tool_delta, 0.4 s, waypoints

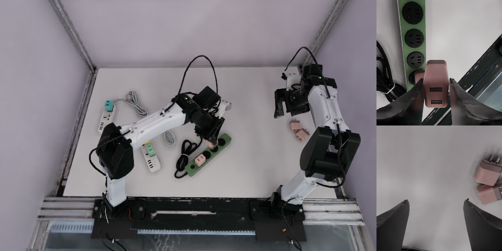R 377 797 507, -13 92 37, 98 7 18, 66. L 72 793 388, 51 86 3, 64 -36 -68, 26. Camera 945, -2 87 49, 100 3 0

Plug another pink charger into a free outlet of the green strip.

R495568515492484512501 L488490516521499510474
